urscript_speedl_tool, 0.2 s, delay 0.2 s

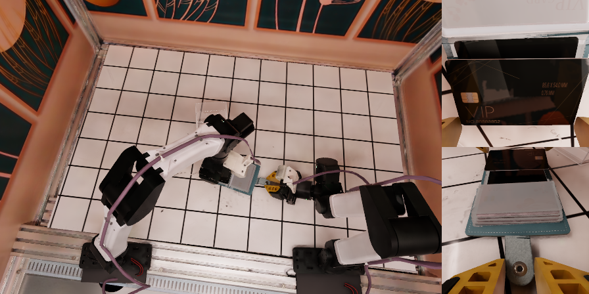R 160 852 204, -85 44 28, 32 3 95, 20. L -9 832 262, -7 100 1, -35 -1 -94, 84. Camera 868, 1 93 36, 100 -1 0

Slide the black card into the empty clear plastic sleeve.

speedl(in_tool([0.000, 0.000, 0.000, 0.00, 0.00, 0.00]), a=5) # right
rq_move(208) # right
speedl(in_tool([0.013, -0.001, 0.009, 0.01, 0.03, 0.00]), a=5) # left
rq_move(44) # left
